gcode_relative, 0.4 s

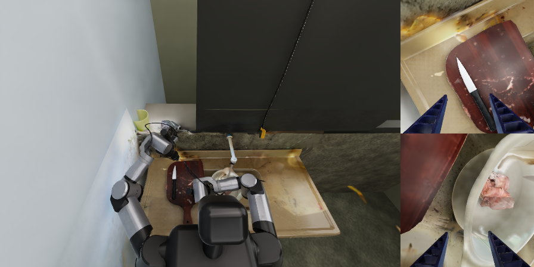R 356 -86 128, 29 -36 -88, 55 -69 47, 54. L 524 199 333, 34 -15 -93, -41 -91 0, 59. Camera -76 64 1216, 68 -4 -73, -3 -100 3

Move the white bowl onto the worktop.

T1 G91 G1 X7.8 Y-15.4 Z-35.6 A-0.1 B0.0 C1.3 S9.8
T2 G91 G1 X0.0 Y0.0 Z0.0 A0.0 B0.0 C0.0 S60.1
